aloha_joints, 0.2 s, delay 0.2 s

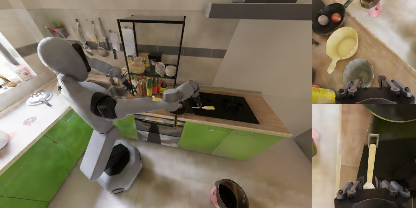R joints -145 -39 95 50 -26 23 -60, 640 -640 104, 28 -43 -86, 84 55 0, 28. L joints 128 45 -86 -114 -50 19 27, 426 -9 135, 15 -56 -82, -91 24 -33, 32. Camera -219 -652 861, 61 38 -69, 52 -85 0
[2.236, 0.782, -1.496, -1.991, -0.868, 0.331, 0.474, 0.36, -2.531, -0.677, 1.660, 0.871, -0.455, 0.396, -1.047, 0.31]

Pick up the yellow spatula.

[2.236, 0.782, -1.496, -1.991, -0.868, 0.331, 0.474, 0.35, -2.512, -0.678, 1.630, 0.876, -0.443, 0.389, -1.038, 0.00]
